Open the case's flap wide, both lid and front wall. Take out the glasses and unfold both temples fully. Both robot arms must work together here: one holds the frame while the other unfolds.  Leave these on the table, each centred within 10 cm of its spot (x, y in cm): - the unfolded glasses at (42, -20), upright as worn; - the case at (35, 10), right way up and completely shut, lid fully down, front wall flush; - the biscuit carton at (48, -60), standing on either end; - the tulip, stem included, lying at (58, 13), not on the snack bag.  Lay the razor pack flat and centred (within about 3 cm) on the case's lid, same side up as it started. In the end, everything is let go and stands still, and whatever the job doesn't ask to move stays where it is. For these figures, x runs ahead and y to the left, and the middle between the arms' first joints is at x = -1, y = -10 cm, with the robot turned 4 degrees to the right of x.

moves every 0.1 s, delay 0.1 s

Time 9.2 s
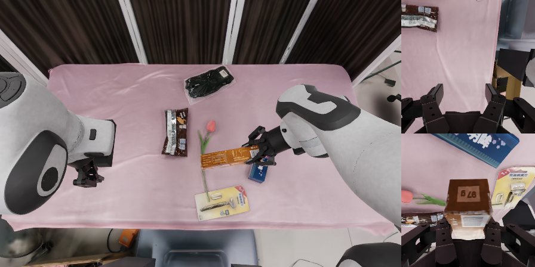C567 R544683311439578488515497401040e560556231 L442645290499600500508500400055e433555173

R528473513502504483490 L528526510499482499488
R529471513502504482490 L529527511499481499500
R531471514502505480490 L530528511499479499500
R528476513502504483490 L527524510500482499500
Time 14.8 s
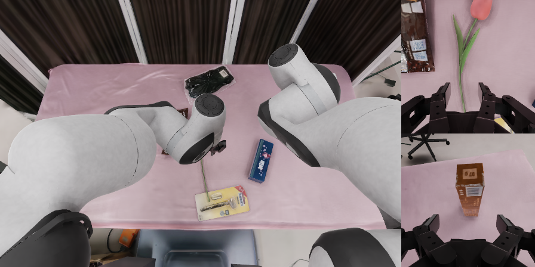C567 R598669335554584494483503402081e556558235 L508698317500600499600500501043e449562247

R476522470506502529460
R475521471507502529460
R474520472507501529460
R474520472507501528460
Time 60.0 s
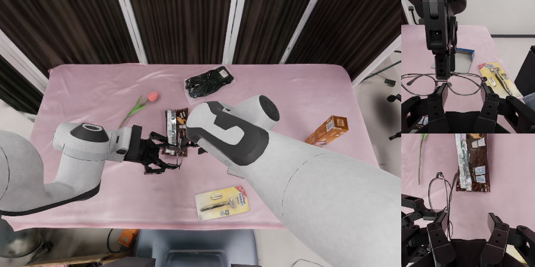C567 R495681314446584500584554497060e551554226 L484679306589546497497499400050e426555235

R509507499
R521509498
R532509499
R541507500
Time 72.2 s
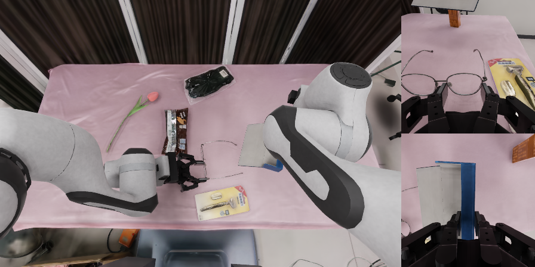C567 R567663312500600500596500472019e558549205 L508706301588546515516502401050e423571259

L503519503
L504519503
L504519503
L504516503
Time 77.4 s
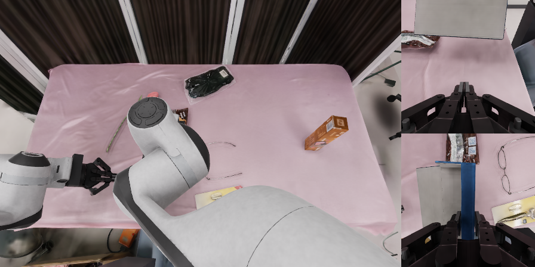C567 R476671295500600498600500491019e545552216 L429700293577563506505503400001e411558236

R460507500502497500490 L470500487496504501499
R456507500502497500490 L468504487496504501499
R463506500502497500490 L475504488496503499499
R461506499502496500490 L479514489496503498499
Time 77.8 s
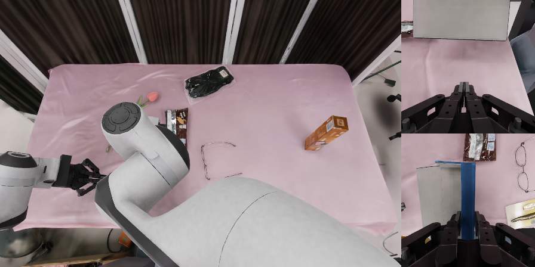C567 R465672293499600499600501494019e542554221 L420701292575566504503503400001e408559236

R460506499501496499490 L482523490496503497499
R455506498501496499490 L482532491496503497499
R464506499501497499490 L485528492497503497499
R463507498501497498490 L489520492498503498499
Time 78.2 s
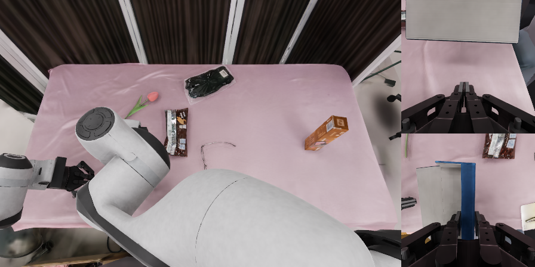C567 R453673291498600499600502497019e539557227 L415708291576565503503501400001e403563239

R462508498501497498490 L494511493499503498499
R459509498501496498490 L496504493499503499499
R464519498501497498490 L497500492500503500499
R473530500500497498490 L497498492500504500499
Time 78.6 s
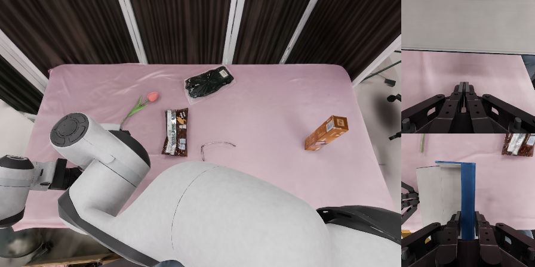C567 R442675289498600500600502499019e534561232 L414711292576564503504500400001e399566242

R490540503 L498498491499504500499
R503546506 L498498492
R512549508 L499497494
R515549508503499500490 L500497496
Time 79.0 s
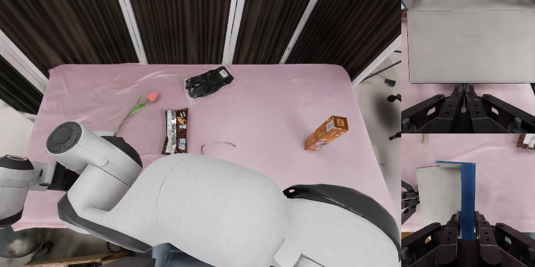C567 R440686288500600497600500500019e531565238 L413712290576565500500500400001e399566242

R512535505503499501490 L501496498
R506532503504499501490 L504496498
R502529502504499502490 L505497498
R500528502504499501490 L503498499
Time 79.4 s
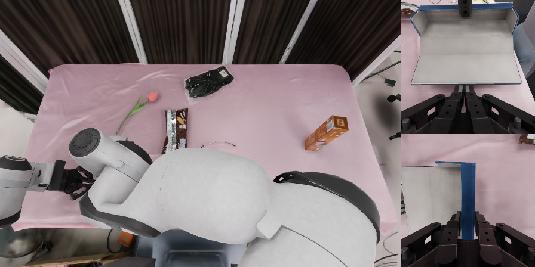C567 R444697289501600497600499500019e529569243 L413711289577564500500500400001e399566241

R500522501504499501490
R499520502504498501490
R497517502504498501490
R497516503503498501490
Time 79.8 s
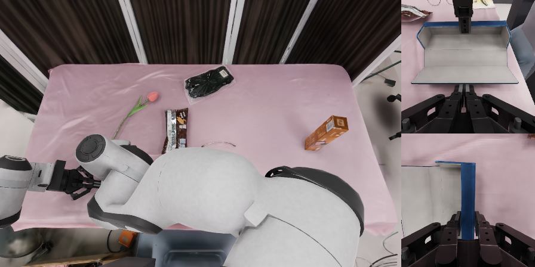C567 R444703289501600497600499499019e527572245 L414711289577564500500500400001e399566241

R497515503503498501490
R496514504503498501490
R496513505503499501490
R495513504503499501490
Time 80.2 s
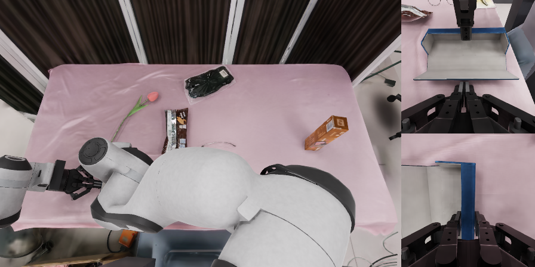C567 R444706289501600497600499499019e526573246 L413711289577564500500500400001e399566241

R495513504504499501490
R495511504504498501490
R496508504503498501490
R496505505503498501490
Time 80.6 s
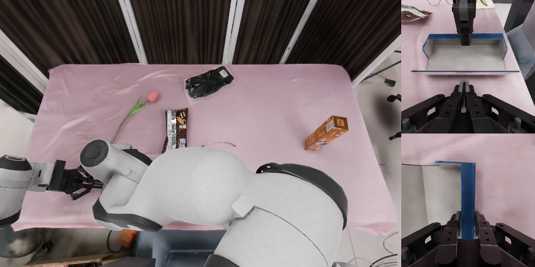C567 R443709288501600497600499499019e525574247 L414710289577564500500500400001e399566241

R497503505503498501490
R497503505503498501490
R498503505503498501490
R498503504503499500490
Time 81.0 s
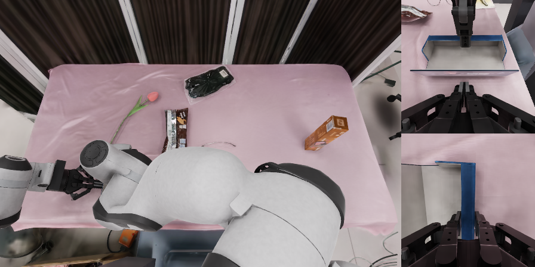C567 R442709289500600498600500500019e525575247 L414710289577564500500499400001e399566241

R499502502
hold
hold
hold
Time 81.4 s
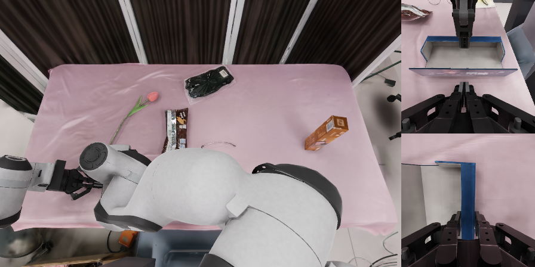C567 R442710289500600500600500501019e524575247 L414711289576564500500499400001e399566241

hold
hold
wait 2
R501500500500500500519
R501501500500500500519
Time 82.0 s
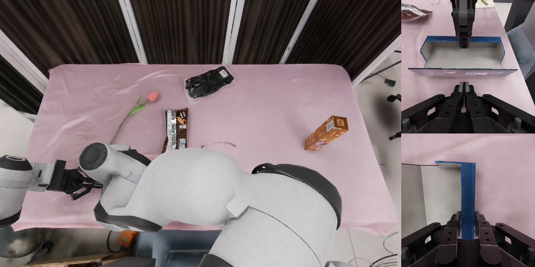C567 R442710290500600500600500500019e524575247 L414711289576564500500499400001e399566241

R501501500500500500519
R501501500500500500511
R500485500
R500470499
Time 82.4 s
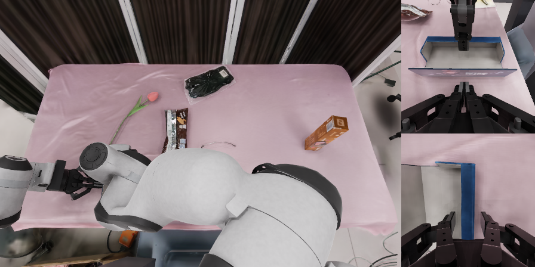C567 R442709290500600500600500500038e525574246 L414711289576564500500499400001e399566241

R501456499
R507446495 L509493501
R514442492497502499500 L517487502
R517452490497501498500 L518485502
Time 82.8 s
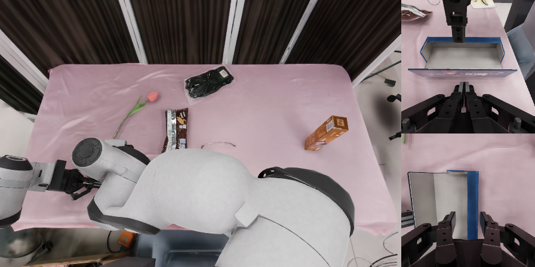C567 R440698292498600503600502498038e527571243 L415710289577564499499499400001e400565241

R533470486497507498500 L523481503
R546486482496512498500 L525478502
R547497480496513498500 L522481502
R551501480497516498500 L524481501
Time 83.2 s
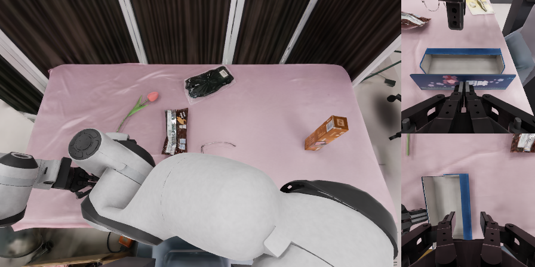C567 R447691291499600502599501489038e531565238 L421706290576565498498499400001e405562239

R551502480498518500500 L526482500501497500499
R546501481499517500500 L524485500501497499499
R549500482499518500523 L527489500
R552500482499519500523 L529492501
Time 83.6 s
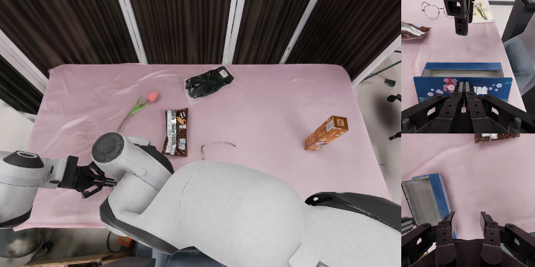C567 R459693289500600500596500473041e536561234 L428702289577564498499499400001e410559237

R547499484500517501520 L526495502
R549500484500518500511 L527501502
R551500483500520500500 L528506502
R546500484500518500500 L524507502
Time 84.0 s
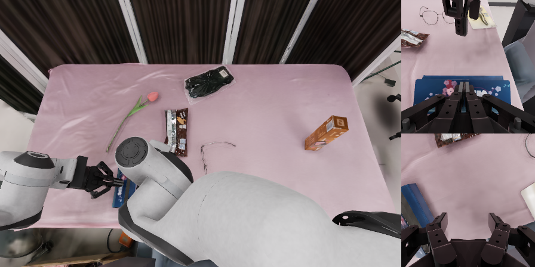C567 R471695286500600500590500456061e539557229 L436702289576564498499498400001e413558236

R549500484500519500500 L518507502
R551501483500520501500 L512507503
R546501484500518501500 L507506504
R549501484500518500500 L505506505502499499499
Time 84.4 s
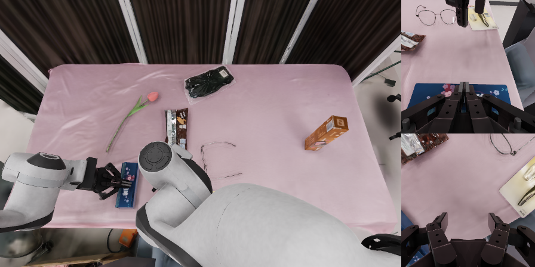C567 R483696284500600499580500441061e543555223 L441704288576565498500498400001e414558237

R550501484501519500500 L504507505503499499499
R545501485501517500500 L504507506503499498499
R547501485501519500500 L504506505503499498499
R550502484500520500500 L504505505503499498499
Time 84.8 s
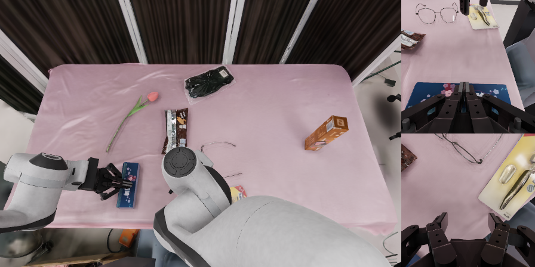C567 R495697282500600500569500428061e545553219 L441705288575566498500497400001e414558238

R545502485500518500500 L503504506503499498499
R547502485500518500500 L503504506503500498499
R549502485501520500500 L503504506503500498499
R544502485501518500500 L503504505
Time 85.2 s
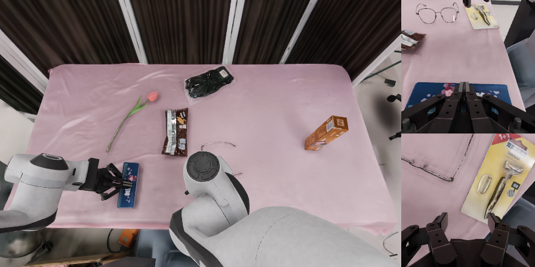C567 R508699280500600499555499416061e548551215 L441705289576565499500498400001e414558238

R546502485501518500500 L502503504
R545502485501518501500 L502503504
R542502485500517501500 L502503503
R532501487500513500500 L501503503
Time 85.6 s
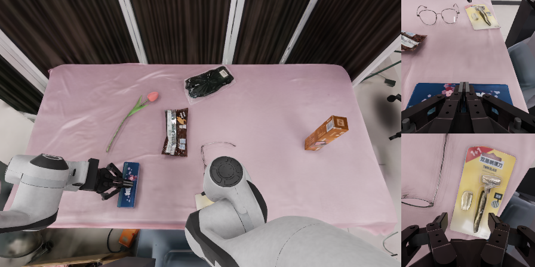C567 R519700278500600500539500408061e550550212 L441705289576565500500500400001e414558238

R527501488500511500500 L501503503
R523500490501510500500 L501503503
R522501490501509500500 L501503503
R521501490500508500500 L501503503
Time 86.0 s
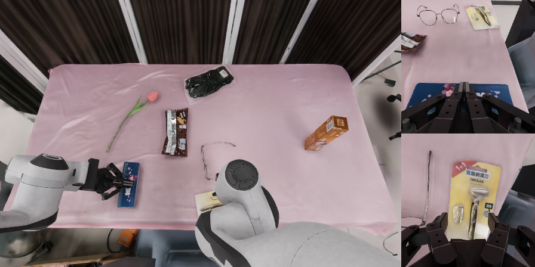C567 R526701277500600500531500405061e551550210 L441705289576565500500500400001e414559238

R519501490500507500500 L501503503
R517500491500507500500 L501503503
R516500491500507501500 L501503503
R516500491500506501500 L501503503
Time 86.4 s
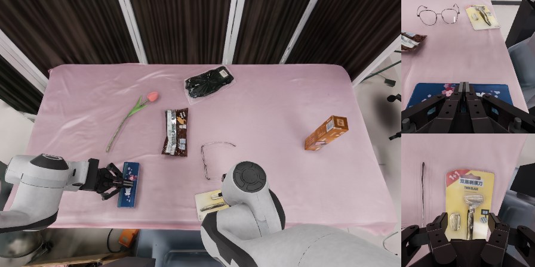C567 R529701276500600500525500403061e552550209 L441705289576565500500500400001e414559238

R516500491500506500500 L501503503
R513500492500504500500 L501503503
R510500492 L501503503
R507499493 L501503503
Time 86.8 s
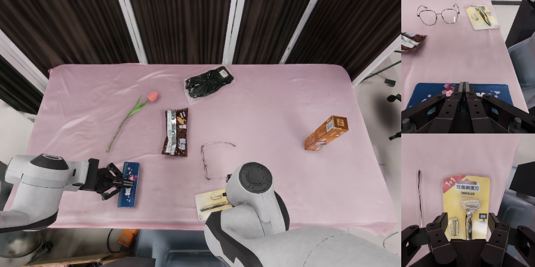C567 R532701275500600500521499402061e552549208 L441705289576565500500500400001e414559238

R506499493 L501503503
R505499493 L501503503
R505499493 L501503503
R505499494 L501503503
R504499496 L501503503
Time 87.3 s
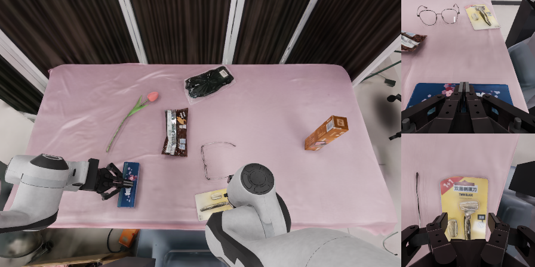C567 R533701274500600499520499402061e552549207 L441705289576565500500500400001e414559238

R502499498 L501503503
L501503503
L501503503
L501503503
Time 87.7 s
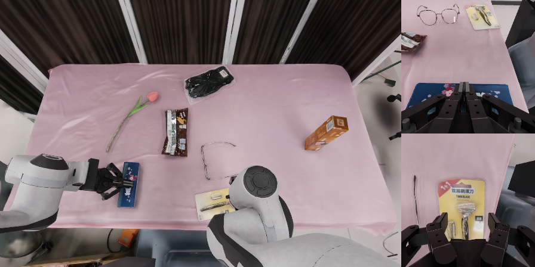C567 R534701274500600500519500402061e553549206 L441705289576565500500500400001e414559238

R499501501 L501503503
L501503503
L501503503
L501503503
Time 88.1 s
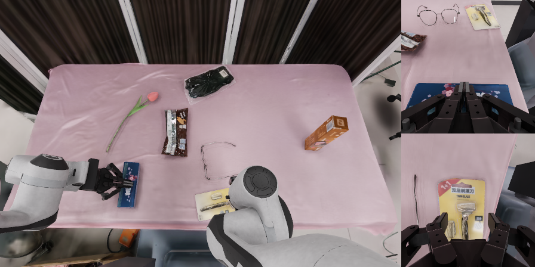C567 R534701274500600500520500402061e552549206 L441705289576565500500500400001e414558238

L501503503
L501503503
R499508501 L500488503
R499515501 L500473503
R500521501500499500500 L499458503
R500520500 L499458502
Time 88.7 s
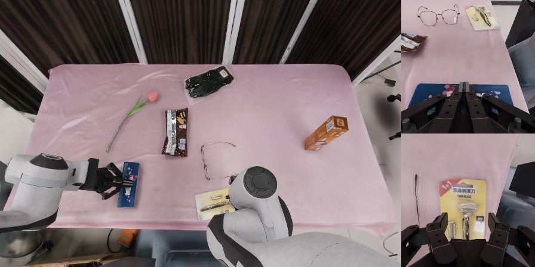C567 R534703274500600501520501402061e552550209 L442703290577564500500501400001e415557236

R500523499 L489453500
R500524500 L481451496
R499525501 L474449491497500501499
R499523501 L466450490497500501499
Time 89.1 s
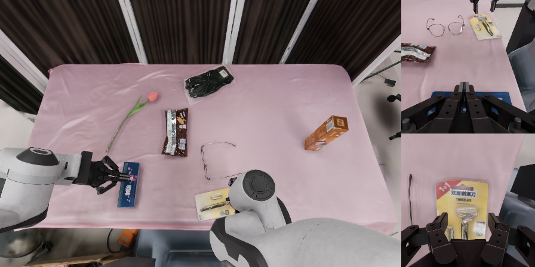C567 R534708274500600501523501403061e552551216 L439692293577564502500503400001e420554230

R499519502 L461451490496500501499
R500516503 L459453490496500501499
R499512503 L468463490496500501499
R499508503 L468465490495500501540
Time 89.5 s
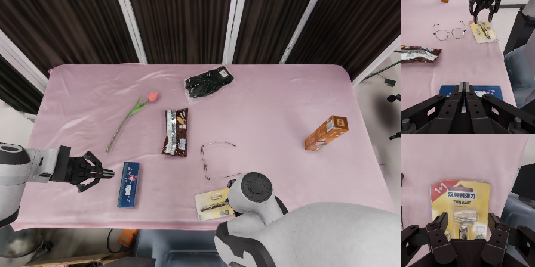C567 R534712274500600501522501403061e553553223 L429681293577564504501504400001e423551223

R498505502 L468464489495501500540
R498504502 L463461490495501500540
R498503502 L468466490495501501540
R498503501 L466465490495501501540
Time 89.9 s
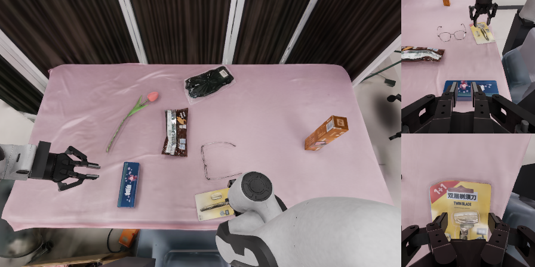C567 R534713274500600500522500402061e553553225 L420673293577564504501505400030e424551220

R499503501 L466463489495501501540
R499502501 L463460488494501501540
L469466488494500501538
R500501500500500500460 L479475487494500501529
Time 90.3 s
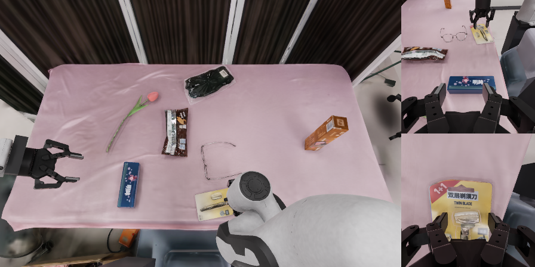C567 R534714274500600500521500402061e553554226 L411665293577564504501505400064e423550219

R500500500500499500460 L489484487494501501521
R500500500500499500460 L495489486494501501512
R500500500500500500460 L497491485494501501500
R500499500500500500461 L497491486494501501500
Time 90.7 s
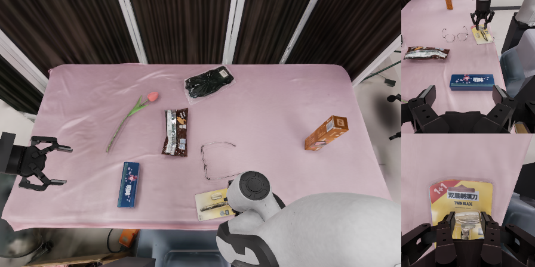C567 R534714274500600500521500402035e553554226 L409663294577564504501505400085e423550218

R500500499500500500465 L497491486494501501500
R500485499500500500465 L496492488495501501500
R500471499500500500465 L496493492
R501460499 L497496495
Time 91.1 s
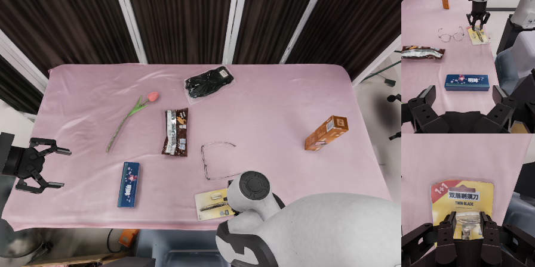C567 R533713275499600500520500402035e553553223 L409661291577564500500500400085e424550217

R505461498 L499498498
R507461496
R508465493 L501502501
R507470490 L501502501
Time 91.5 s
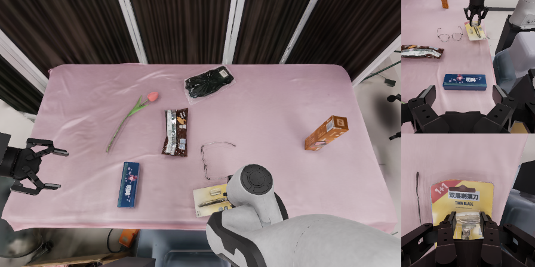C567 R533703277499600501520501402035e552550212 L408660290576565500500499400085e424550216

R505474489 L501502501
R504477489 L501502501
R503481489 L501502501
R503483489 L501502501
